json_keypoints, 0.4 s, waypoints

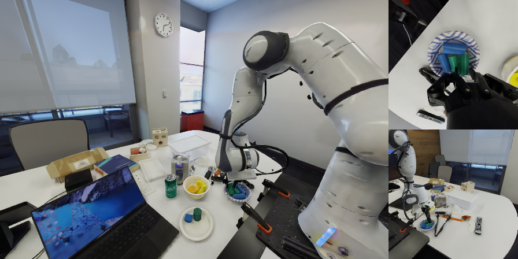R 378 -99 48, 5 -10 -99, 64 77 -5, 41. Camera 87 492 612, 67 -65 -34, -69 -73 3
{"arm": {"points": [372.1, -86.2, 167.2, 358.3, -122.2, 49.5, 397.4, -75.0, 46.4]}}

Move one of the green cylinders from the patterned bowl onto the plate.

{"arm": {"points": [368.7, -84.9, 178.7, 368.4, -105.8, 60.1, 381.6, -89.9, 59.0]}}
